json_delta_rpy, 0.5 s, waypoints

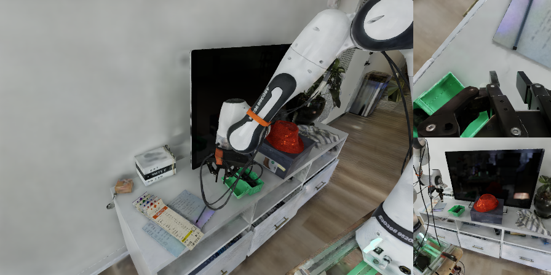R 280 -457 143, 9 4 -100, 80 -59 5, 28. Camera 644 51 731, -42 -74 -53, -89 46 5

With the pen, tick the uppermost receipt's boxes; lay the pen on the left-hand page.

{"arm": {"position": {"x": 63.7, "y": 12.6, "z": 4.8}, "rotation": {"roll": 4.6, "pitch": -0.9, "yaw": -11.9}}}
